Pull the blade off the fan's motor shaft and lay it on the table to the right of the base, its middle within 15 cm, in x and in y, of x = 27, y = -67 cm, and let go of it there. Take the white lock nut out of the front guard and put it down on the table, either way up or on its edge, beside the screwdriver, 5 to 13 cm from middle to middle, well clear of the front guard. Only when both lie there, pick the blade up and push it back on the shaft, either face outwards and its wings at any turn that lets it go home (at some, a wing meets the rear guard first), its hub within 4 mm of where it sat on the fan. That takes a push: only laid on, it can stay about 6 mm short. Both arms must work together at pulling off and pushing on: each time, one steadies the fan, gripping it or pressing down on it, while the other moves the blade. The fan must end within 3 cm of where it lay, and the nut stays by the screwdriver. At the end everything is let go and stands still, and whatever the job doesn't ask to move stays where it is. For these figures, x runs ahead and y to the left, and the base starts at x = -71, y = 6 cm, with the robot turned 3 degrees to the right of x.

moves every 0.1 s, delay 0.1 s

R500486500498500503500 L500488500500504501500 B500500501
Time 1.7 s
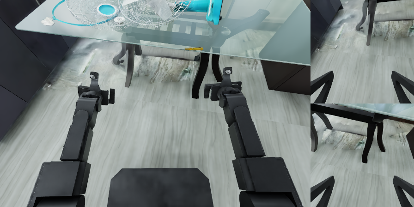C560 R572630351507554584599487501099e581606234 L434634345487557581598518503099e430605228

R498470501496500506500 L500479499499509502500
R500444504496500509500 L497459500501515503500
R502425508496500511500 L496449500501518505500
R497415513498500511500 L498442502502519506500
R489418512497500512500 L503439506503520505500
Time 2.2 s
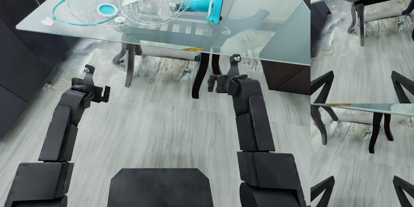C560 R570612349496570571600503502099e579605242 L436619343507560580595520477099e419600230

R472430511496499514476 L507440508503520506500
R461437513496500514476 L511444507502520506500
R446447513494498515471 L519448508502521505500
R442452513494498514485e534463557 L522451510501520506500
R440456513494498513476e571439565 L525455511501519506500
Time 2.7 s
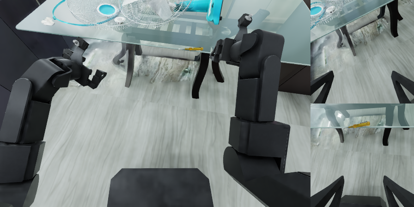C560 R549586354473576559594535498058e576596265 L444593346531561573579526445099e405589242

R455461509493495502484 L528457512501520505500
R452458511494495505476 L528461511500519505500
R440461509492496511485e495444556 L526463513500518505500
R445466509491497509474e486448549 L526463512499519505500
R448463512492498509483 L524464513499518506500
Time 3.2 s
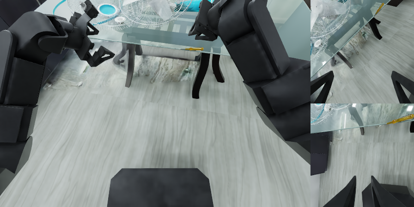C560 R528570356461580547589546495020e590571290 L459574350550563560555530422099e402578261

R456470509493498508486 L517472512500513504500
R463481504494498506500e480475521 L512481509499509503500
R483492502497499502500 L506495503498504502500e497484511
R495494503 L502503502e496492503
R499498501 L498502500
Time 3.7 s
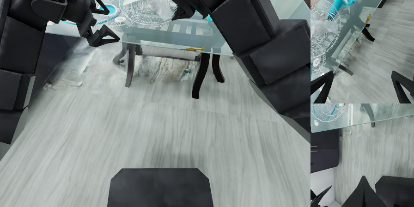C560 R512560359452579538584554492000e581559302 L467563354557565549538532413099e402567275

R498498500 L496500501
R498498500 L497500501
R498498500 L497500501
R499498500 L498500500
R499498500
R499498500
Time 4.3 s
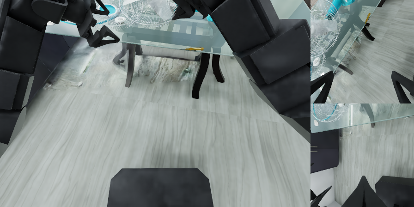C560 R513559359453579538584554492000e581558302 L467563354557566549538532413099e401566275

hold
B505501499
B510502499
B515502498
B519503498
B520503497
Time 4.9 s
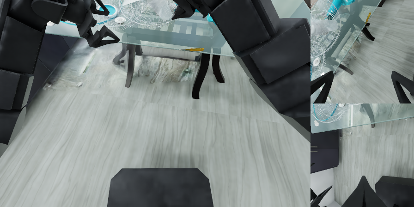C560 R512559360452579538584554492000e581558304 L467563355557566549538532413099e401566276

B521503497
B521503497
B521504497
B520504497
B520504497
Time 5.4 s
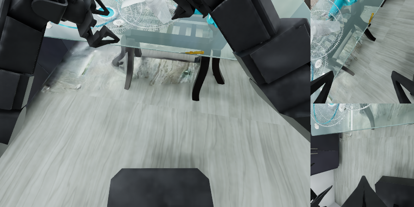C560 R512561367453579539584554490000e579560308 L466565362558566548536532412099e398568284

B520504497
B520503497
B521503497
B521503497
B521504497
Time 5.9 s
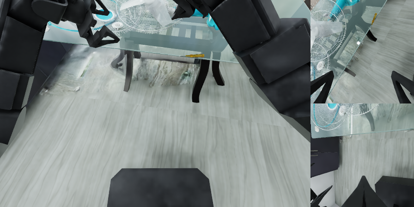C560 R513559362454579540583554490000e580558304 L467563358558566548536532412099e399566281

B521504497
B520504497
B520504497
B520503497
B520503497
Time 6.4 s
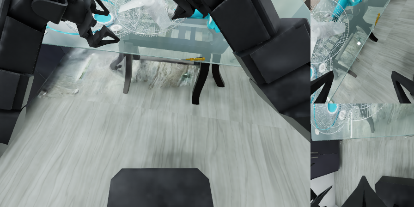C560 R514556361453579539584554490000e582555303 L468560356557566548536532413099e401563279

B520503497
B521504497
B521504497
B521504497
B521504497
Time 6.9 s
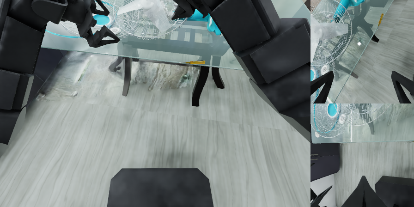C560 R518561357454579540583554488000e584560297 L472565353559566547534532412099e403568277

B520504497
B520503497
B520503497
B520503497
B520504497
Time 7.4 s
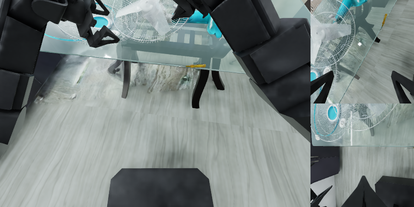C559 R512560363453579539583554490000e580559304 L466564358558566548536532412099e399567281

B521504497
B521504497
B521504497
B521504497
B520503497
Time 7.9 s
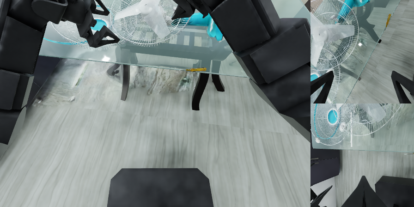C559 R512558361453579539584554490000e580557303 L466562357557566548536532413099e399565279

B520503497
B520503497
B520504497
B520504497
B521504497
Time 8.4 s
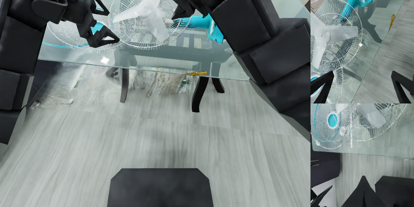C559 R514562362454579540583554489000e581561303 L468566357558566548535532412099e400569280

B521504497
B521504497
B521503497
B520503496
B520503497
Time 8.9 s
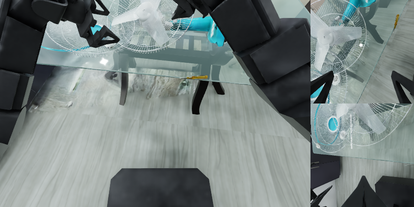C560 R512560360453579539584554491000e580559302 L466564355557566548537532413099e399567277

B520504497
B520504497
B520504497
B521504497
B521504497
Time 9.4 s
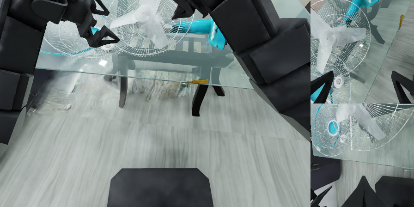C559 R516559362453579539583554490000e583558304 L470563358558566548536532412099e402566280

B521503497
B520503497
B520503497
B520504497
B520504497
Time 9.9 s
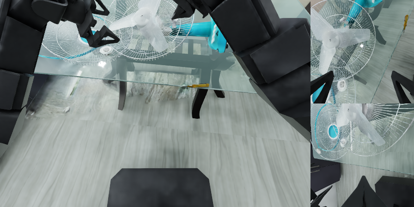C560 R512558365453579539584554491000e581557308 L466562359557566549537532413099e400565281

B520504497
B521504496
B521504497
B521504497
B521503497
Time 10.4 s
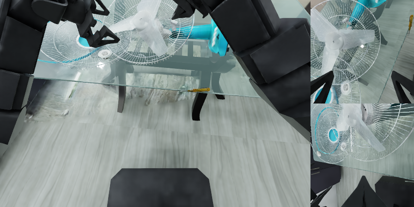C560 R514562362453579539584554490000e582561304 L468566357557566548537532413099e401569279

B520503497
B520503497
B520504497
B520504497
B520504497
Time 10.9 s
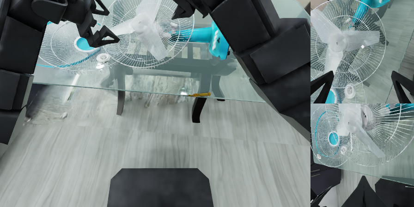C559 R512558361453579539584554491000e581557304 L466562356557566549538532413099e400565277

B520504497
B521504497
B521503497
B521503497
B521503497
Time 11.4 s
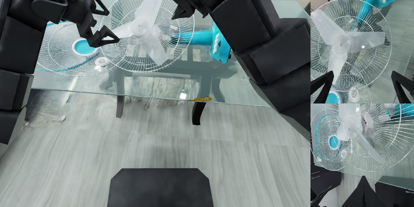C561 R514560361453579539584554490000e581559303 L468564357558566548536532412099e400567279

B520504497
B520504497
B520504497
B520504497
B520504497
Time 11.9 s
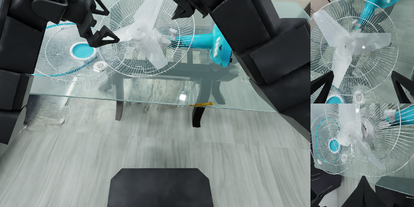C560 R514560361453579539584554491000e582559303 L468564356557566549537532413099e401567278

B520503496
B520503496
B521503497
B521504497
B521504497
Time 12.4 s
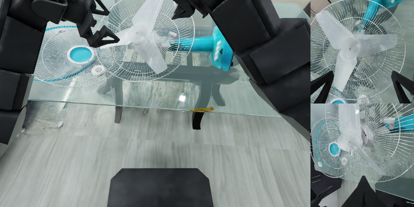C560 R511562360453579539584554490000e579561302 L465566356558566548536532413099e398569278

B521504497
B520504497
B520503497
B520503497
B520503497
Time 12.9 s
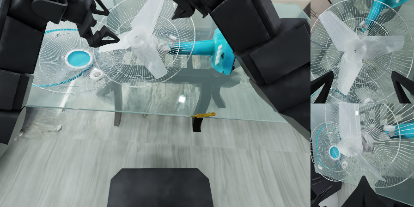C560 R512559363453579539584554491000e580558305 L466563358557566548537532413099e399566280

B520504497
B521504497
B521504497
B516503498
B511502499
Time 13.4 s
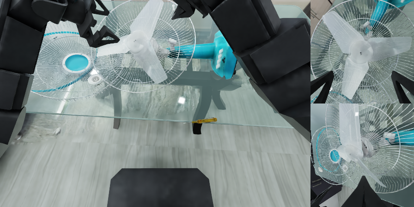C560 R515557358453579539584554491000e584556300 L469561353557566549537532413099e403564273

B506501499
hold
hold
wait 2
R498506502 L503506504500501500500
R497513505 L505513508
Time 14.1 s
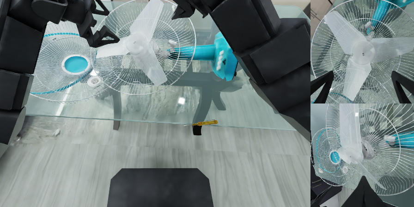C559 R513558362453579540584554491000e581558304 L468562357557566549537533413099e402565279

R494525507 L509525513499502501500
R493535507497501502500e499512494 L515532514499503501500
R494542507495501502500e500512493 L516535516498502501500
R500539509498501498500 L515535515497502501500
R499540509497502500500 L512533513497502501500
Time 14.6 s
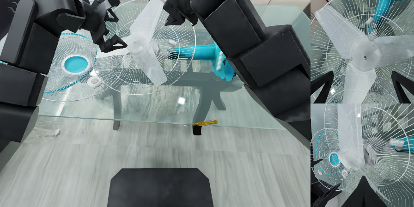C559 R509567367452577541583555493000e579560303 L472573364557566548533535412099e406568282

R495543506495501501500 L511529512
R495533504496501501500 L507518508
R498525503497502501500 L505511505
R501515500 L502506503
R501511498497501501500e502502498 L502504501
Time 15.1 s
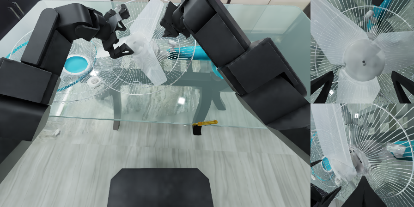C559 R507580371453578540583555491000e576566300 L475583368557568546532534411099e411569284

R501507497e503501499 L503501500
R504506499 L503501500
R503506499 L503501500
R503506499 L503501500
R503504499 L502501500
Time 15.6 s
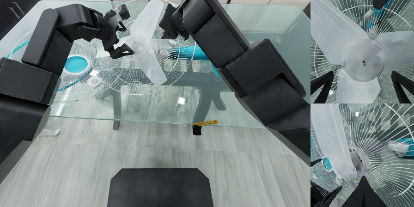C559 R506580370451578539582556490000e576566300 L476583368558568546531534411099e411569284

R502503499
R502503499
R501503499
R502503499
R502503499
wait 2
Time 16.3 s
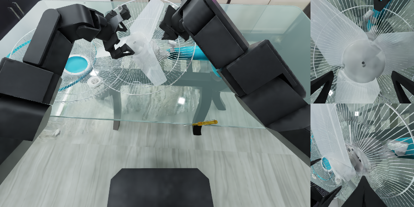C559 R507581370452579539582556490000e576566300 L476583368558568546531534411099e412570284

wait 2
R498502502 L501502501
R497506503 L502504502500502500500
R495511505 L504507503
R492515506 L503509506500501501500
R490516506 L504511505
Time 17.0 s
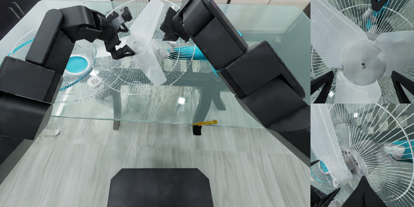C559 R508584372453579540583554490000e576567300 L477585369558568545529535411099e412569285

R487515505 L504510504
R488513505 L503509504
R490512505 L502507503
R491509504 L501503502499499499481
R492506503 L500502501500499500481
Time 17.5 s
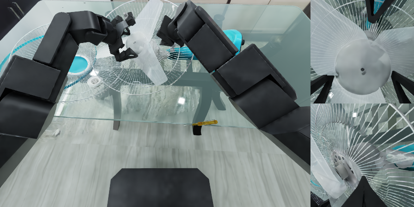C559 R505591375454579540584553490000e572568299 L479589371558568545528535410095e414569286

R493503501 L499502500500499500470
R493502501 L499502500499500500472
R493500500 L500502500499500500473
R493499499 L499502500500499500473
R493499499
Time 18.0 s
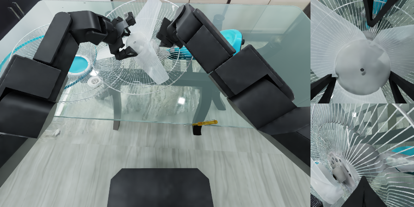C559 R505593376454580540584553490000e571569299 L479589371558568545528535411088e414569287

R493499499
R493499499
R495499499
R498498500
hold
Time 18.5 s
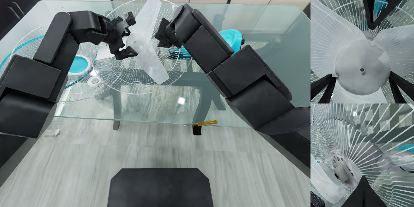C559 R503593376453579539583555490000e570569299 L479589372558568545528535411088e414569287

hold
R502505499499500500500
R505510498497501499500
R510520495495503497500
R514528494493504496500
R515531493493504496500 L500496499
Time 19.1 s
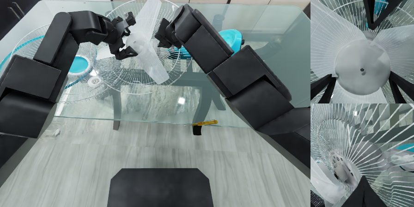C559 R503594376453579539583555488000e570569299 L479589372558568545529535411088e414569287

R515535492492504496500 L499492498500500499490
R515537491492504496500 L499488497
R516538491491504495500 L499484496501501497490
R516538491491503495500 L499480497503502497490
R516538491492503495500 L498477497503502497490
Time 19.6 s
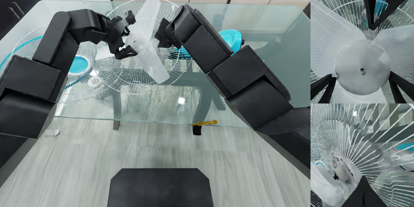C559 R503594375453579538582555487000e570569299 L478587371558568545529534411088e414569286

R516538492492503495500 L499478497502501497490
R516538491492503495500 L499479497502501497490
R516538491492503495500 L499478496502501497490
R516538491492503495500 L499477495502501498490
R516538491492503495500 L496470491503502498490
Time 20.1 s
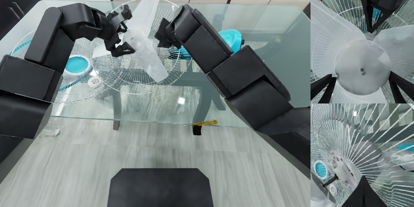C559 R503594376453579539582555487000e570569299 L477582368559568544529533410088e411568285

R516538491492503495500 L494465488503502498490
R516538491492503495500 L490468491
R516538491492503495500 L492473494
R516538491492503495500 L497481498
R516538491492503495500 L499485501
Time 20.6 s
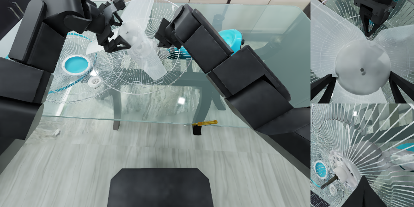C559 R503594376453579539582555487000e570569299 L475574363560567544528534410088e408567284

R516538491492503495500 L498488502
R516538491492503495500 L498488502
R516538491492503495500 L498488502
R516538491492503495500 L498488502
R516538491492503495500 L499489502
R516538491492503495500 L499493501
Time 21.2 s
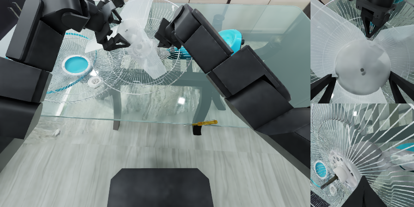C559 R503594376453579539582555487000e570569299 L475571364560566545529535411088e408567284

R516538491492503495500 L500497500
R516538491492503495500
R516538491492503495500
R516538491492503495500
R512527493494502496500 L499498498
R507516495497500498500 L498496497
R506496492501493500514 L496495495
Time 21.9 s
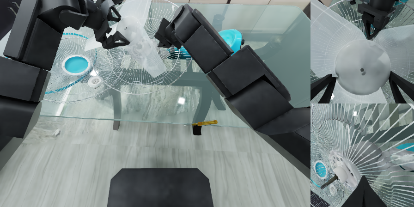C559 R503594376453579539582555487000e572569299 L474570363561565545528535411088e407566284

R505476489503486503506 L496494493
R512458484504478505507 L496494493
R516444482506473505500 L496495493
R516439483507473505513 L496496492
R509439480507473506512 L496496492
